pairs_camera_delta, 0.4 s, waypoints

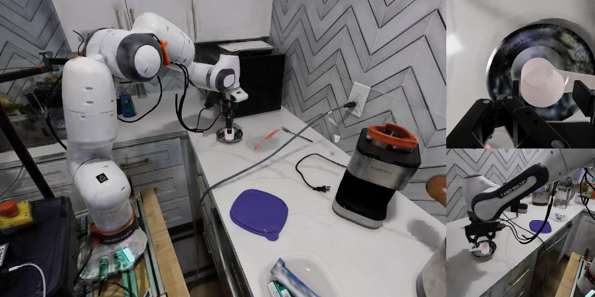R 33 -96 1072, 2 82 57, 11 -57 81, 62. Camera 592, -2 -82 -57

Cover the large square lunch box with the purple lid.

position x=+22 y=-6 z=-92 rotation rx=-0.1 ry=+3.5 rz=+2.5 grip=-26
